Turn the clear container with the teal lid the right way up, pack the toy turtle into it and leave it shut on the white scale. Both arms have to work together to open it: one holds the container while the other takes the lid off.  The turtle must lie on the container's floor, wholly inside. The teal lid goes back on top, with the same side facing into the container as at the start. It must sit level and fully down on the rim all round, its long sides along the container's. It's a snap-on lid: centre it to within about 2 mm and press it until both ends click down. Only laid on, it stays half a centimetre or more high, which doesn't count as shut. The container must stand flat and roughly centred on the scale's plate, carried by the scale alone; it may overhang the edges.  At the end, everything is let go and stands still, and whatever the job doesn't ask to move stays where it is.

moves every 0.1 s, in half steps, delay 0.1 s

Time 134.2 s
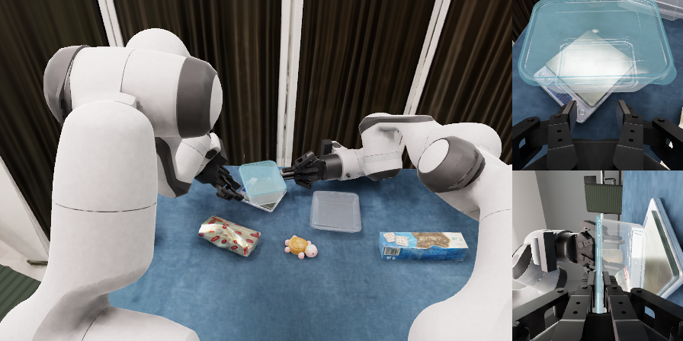C541 R518686460403499477500600497007e597619376 L487697452562577514523499403042e462565362

R483522508506498501493 L524516524502502499500
R477516506506498501493 L525516521
R471512503504498502493 L532514521499504496500
R471504503504498502493 L535510521
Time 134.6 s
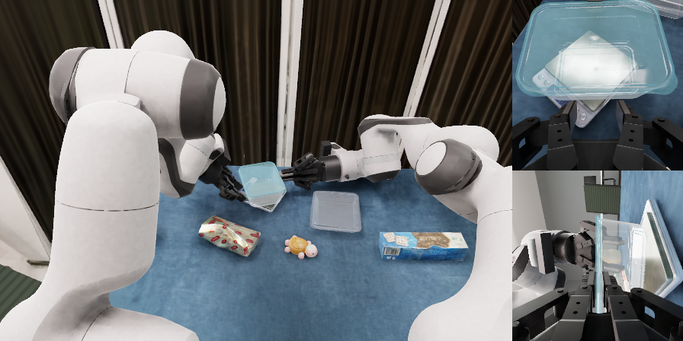C541 R517687460403499477500600497007e597621376 L489698452561578514523500403042e463566363

R473500501504498502493 L536508522499504496500
R474494503504498502493 L535506521501504494500
R474490503 L535506521501504494500
R473484501 L536504520501504494500
R473480501 L535506518499504496500
R474476500 L535506518499504496500
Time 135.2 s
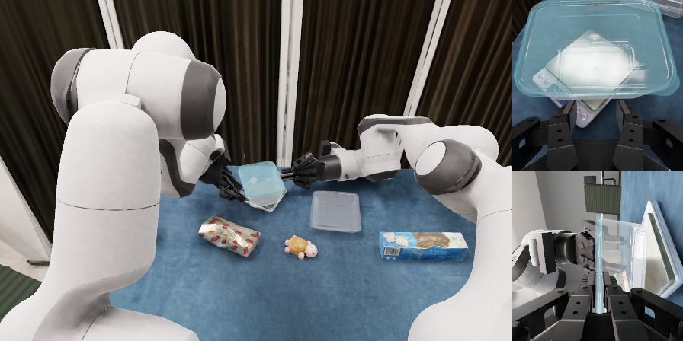C541 R517687460403500477500600498007e597621376 L489699453561578514523500403042e463566363

R474474500 L535506518499504496500
R476476499 L535506515499504496500
R480482498 L534506514498504494500
R485488497 L531504513498504494500
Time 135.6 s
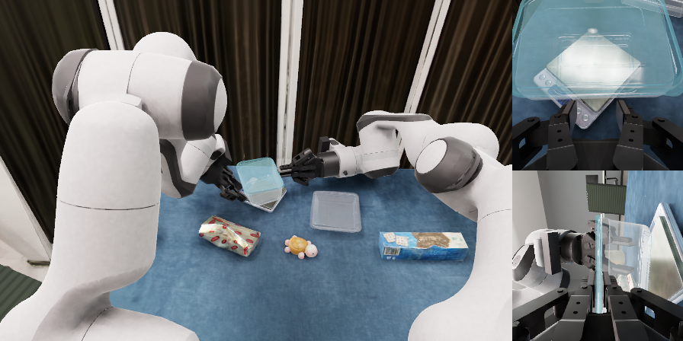C541 R516684461403499477499600499007e596620376 L489699454561578515523500403042e463567363

R486492496 L527502511499504496500
R496496498 L515498509
R503498500500500500493 L505496506499502496500
R510498502 L498494507
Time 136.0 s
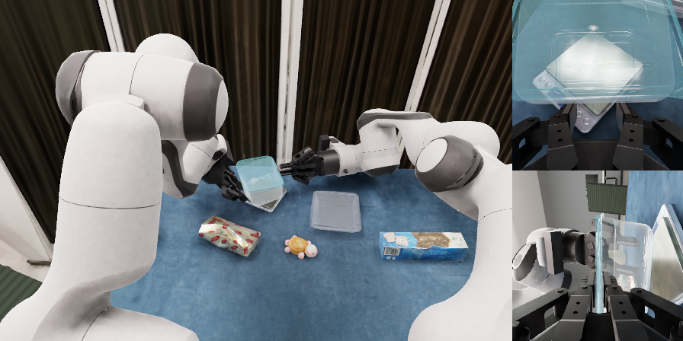C541 R516683461403499477499600500007e596619376 L490700454561578514522500403042e464568364

R515498503502502499493 L492494506
R518498503 L489494506499500496500
R522498505 L488496504
R524498504 L490496503
R524498504 L490496503
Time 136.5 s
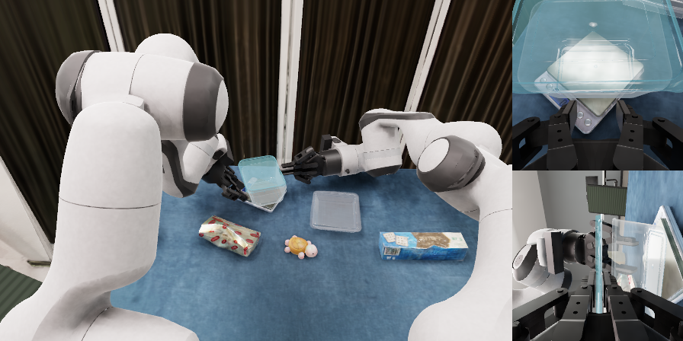C541 R518683462403499478499600500007e597619376 L490700455561578514522501402042e464568364

R524498504 L490496503
R520498502 L490496503
R516498500 L490496503
R513498500 L491498502
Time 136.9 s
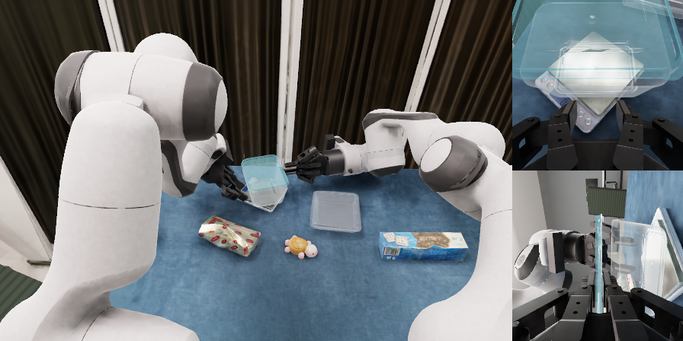C541 R520683462402499479499600500007e598619376 L490699455562577514522500403042e463568364

R510498500 L496500501
R510498500
R510498500
R508498501
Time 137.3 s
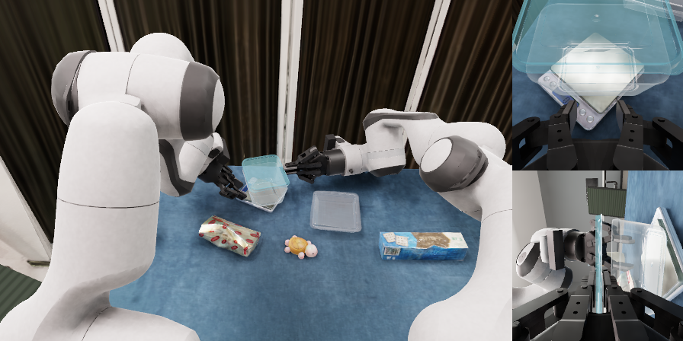C541 R520683462402499478499600500007e598619376 L489699455563576514523499403042e462568364

R506500501
hold
hold
R496502501
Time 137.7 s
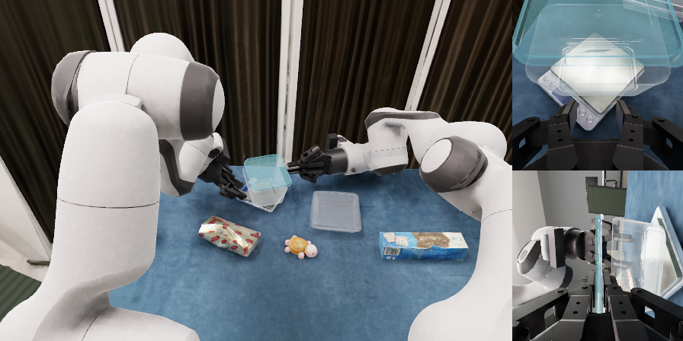C541 R522682462403500478500600500007e598619376 L489699455563576514523499403042e462568364

R496502501
L497504500
L497504500
hold
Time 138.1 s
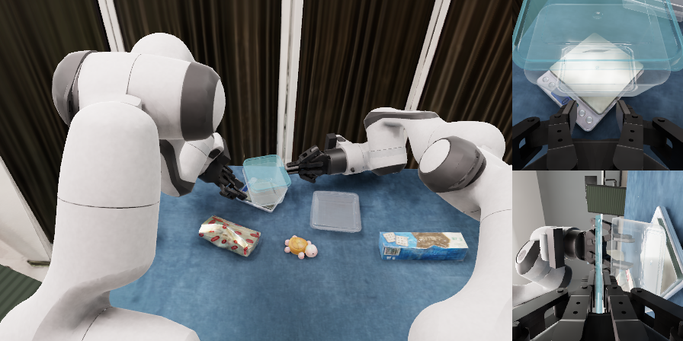C541 R521682462403500477500600501007e598619376 L489699455563576514523499403042e463568364

hold
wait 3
R533466506498518501493 L497498500
R566432511498536501493 L494496499
R616436510498552501493 L482484497
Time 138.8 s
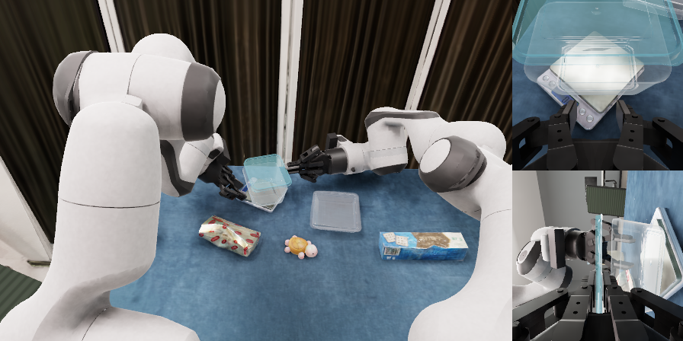C541 R523681463402500480500600500007e600617375 L489699455563577514522500403042e463568364

R653452495499560498493 L469472494
R663476479500560497493 L464438490501508507531
R654496468499558496493 L463406486503514513531
R620504465499548496493 L486376473503524523528
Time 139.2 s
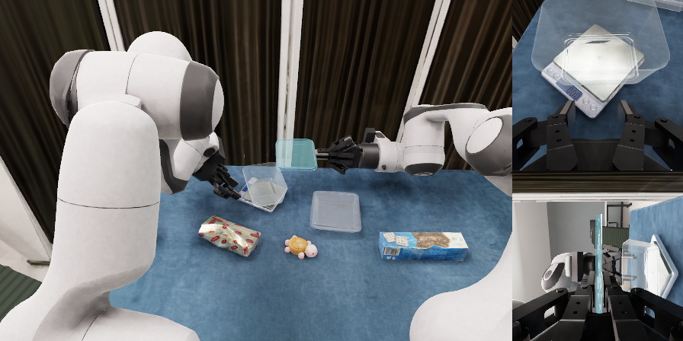C541 R546674468400498507498600500007e613604369 L484697455560579512519501402050e462566363

R589506467499540496493 L509360460504532533518
R547506472499528496493 L557392421504536537509
R521504478501520494493 L593430389504538540500
R502504483499514493493 L616472363505540542500
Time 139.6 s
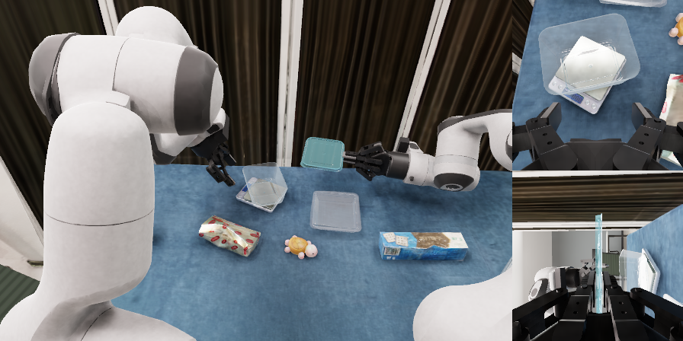C541 R563675466403497525497600500007e622596361 L485680452548588504498506400073e464558354

R493502488499510493493 L618496354508540545500
R493502488501508494493 L617502355509540547500
R494502489501508494493 L614498357511538545500
R494504489501508494493 L602492372513536538500
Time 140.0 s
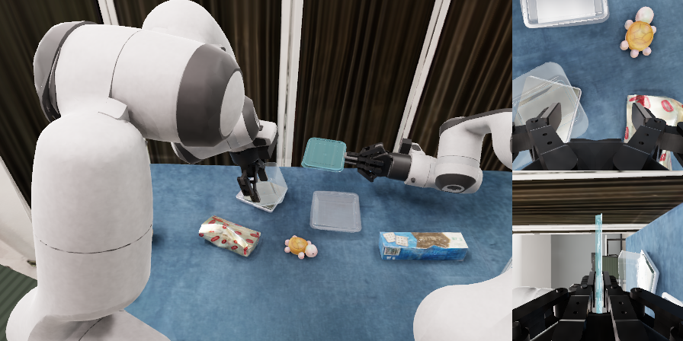C541 R563675465404498526498600499007e622594360 L505680433525597496472503404073e471551342

R495504491501508494493 L594490384514532533500
R493502488 L573490405513524526500
R494500487 L558490425512518521500
R495500491 L535490448510512512500
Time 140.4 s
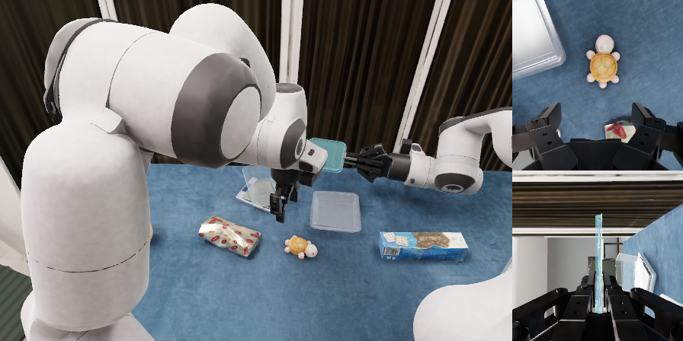C541 R563675465404500529500600500007e622592360 L520681417504600496453499412073e476549334

R498500494 L521490465507506505500
L507490477
L500490484
R499500506 L499490486503496497500
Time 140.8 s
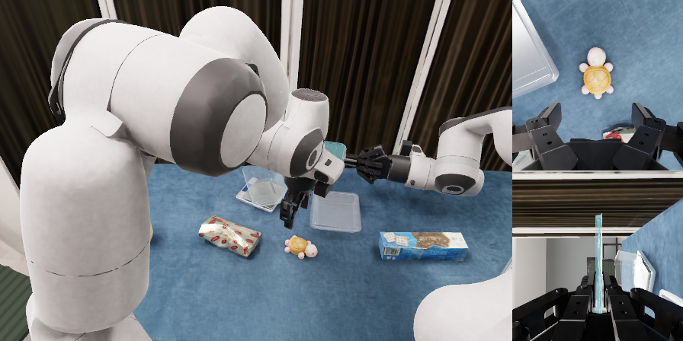C541 R562675463405501530501600500007e622591359 L524681413499600498448498415073e477548332

R499500506 L499488486503496497500
R499500506 L499488486503496497500
R501502504 L499488486503496497500
R501502504 L500490487503496497500
R501502504 L501492492
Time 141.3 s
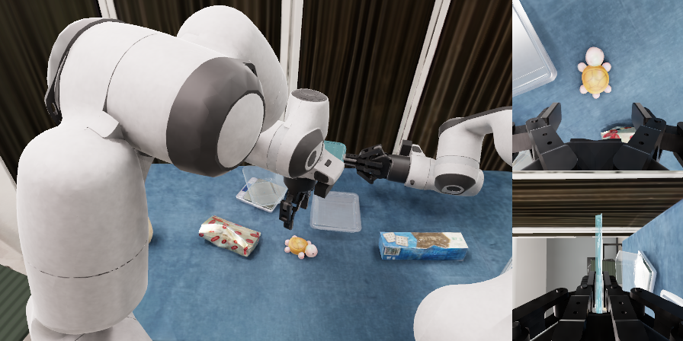C541 R562675463405501530501600500007e622591359 L524680412498600498449498414073e477548332

R501502504 L500496497
R501502504
R501502504 L500502503
R501502504 L501504504
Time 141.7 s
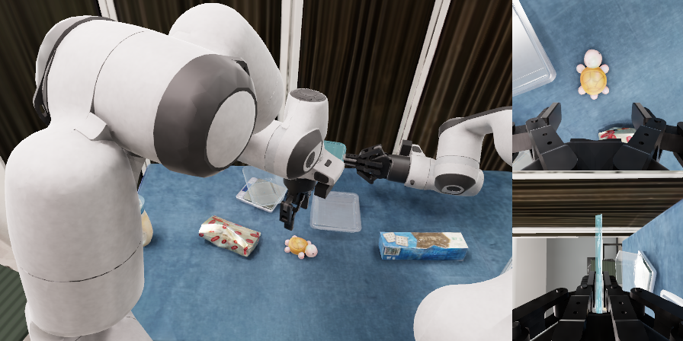C541 R562675463405501530501600500007e622591359 L524679411500600500450499414073e475547330

R501502504 L503504503
R501502504 L503502503
R500502503 L503504503
L503504503
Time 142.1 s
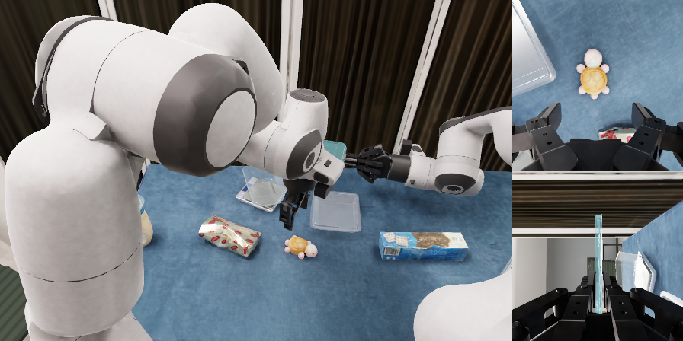C541 R562675464405501530501600500007e622591359 L524679411500600500450500414073e475547330

L503504503
L503502503
L501502504
L501502504
